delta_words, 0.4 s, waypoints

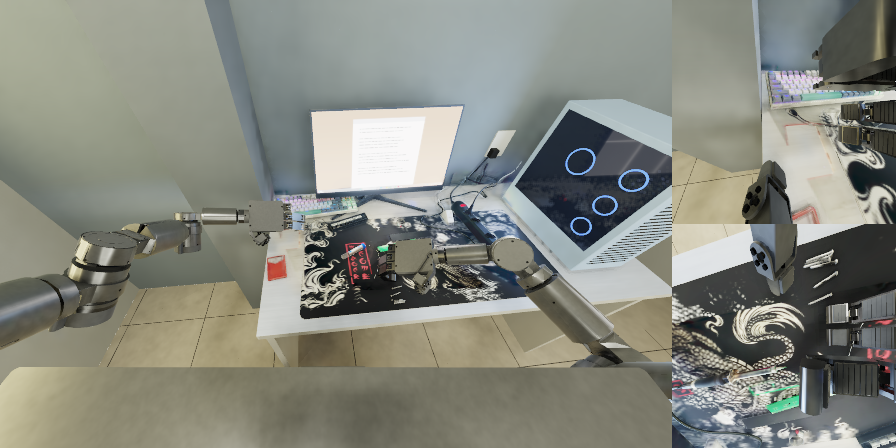R 229 646 376, 29 96 -1, 68 -21 -70, 59, tips -61 -58 142, -74 -124 140, -51 -145 140, -5 -90 65. L -197 611 555, -22 90 38, 82 -4 57, 89, tips -60 64 141, -78 163 130, -56 190 129, -11 105 33. Base. Camera 686, 1 72 69, 100 -1 0

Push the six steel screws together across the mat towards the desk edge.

R right 3 down 1 away 5 ccw 3 open 2t501500499i501501500m500501500r500500499 L left 1 up 1 away 1 tipaway 0 open 2t500501500i500500500r500500500 B500500500
